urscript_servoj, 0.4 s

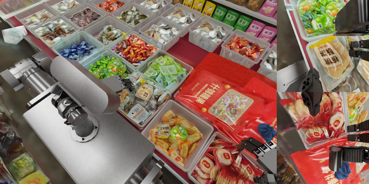R joints -88 34 -83 91 130 -72 89, 400 -477 250, -2 0 -100, -80 -60 2, 102, tips -59 -38 150, -92 -154 147, -69 -175 144, -6 -90 65. L joints -89 -52 -15 127 -110 63 -70, 292 244 159, -8 1 -100, 98 16 -8, 120, tips -61 51 146, -90 184 128, -69 212 122, -11 105 33. Camera -22 -199 1009, 40 37 -84, 67 -74 0
servoj([-1.5439, 0.5958, -1.4483, 1.5821, 2.2670, -1.2651, 1.5618]) # right
rq_move(45) # right
set_thumb([-0.059, -0.038, 0.150]) # right
set_index([-0.092, -0.154, 0.147]) # right
set_middle([-0.069, -0.175, 0.144]) # right
set_ring([-0.006, -0.090, 0.065]) # right
servoj([-1.5457, -0.9135, -0.2635, 2.2105, -1.9248, 1.0967, -1.2251]) # left
rq_move(18) # left
set_thumb([-0.061, 0.051, 0.146]) # left
set_index([-0.090, 0.184, 0.128]) # left
set_middle([-0.069, 0.212, 0.122]) # left
set_ring([-0.011, 0.105, 0.033]) # left

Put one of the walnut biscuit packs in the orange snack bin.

servoj([-1.5516, 0.5979, -1.4438, 1.5940, 2.2652, -1.2646, 1.5560]) # right
rq_move(40) # right
set_thumb([-0.059, -0.039, 0.150]) # right
set_index([-0.091, -0.153, 0.147]) # right
set_middle([-0.068, -0.175, 0.144]) # right
servoj([-1.5437, -0.9135, -0.2671, 2.1989, -1.9144, 1.0905, -1.2386]) # left
rq_move(10) # left
set_thumb([-0.061, 0.052, 0.145]) # left
set_index([-0.089, 0.183, 0.128]) # left
set_middle([-0.069, 0.212, 0.123]) # left
